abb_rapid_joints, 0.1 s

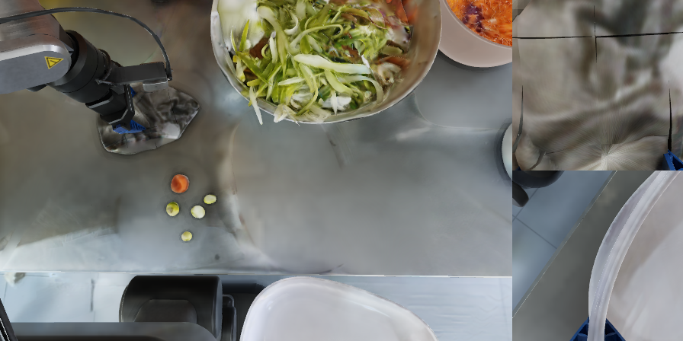R joints 82 -43 -36 -90 51 -74 -129, -101 -450 67, 34 41 -84, 62 58 53, 3. L joints 92 179 90 -79 -82 -58 -71, 419 61 27, 2 -19 -98, -96 -28 3, 67. Camera 159 -200 706, 20 2 -98, 1 -100 -2
T_ROB_R: MoveAbsJ [82.0,-43.2,-36.0,-89.8,50.6,-73.5,-129.2], vmax, fine, tool0;
T_ROB_R: g_MoveTo 3.4;
T_ROB_L: MoveAbsJ [92.2,179.2,90.1,-78.9,-82.5,-58.0,-70.9], vmax, fine, tool0;
T_ROB_L: g_MoveTo 67.1;

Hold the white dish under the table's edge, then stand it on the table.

T_ROB_R: MoveAbsJ [81.6,-43.2,-35.5,-89.4,50.8,-73.5,-129.4], vmax, fine, tool0;
T_ROB_R: g_MoveTo 0.0;
T_ROB_L: g_MoveTo 62.7;
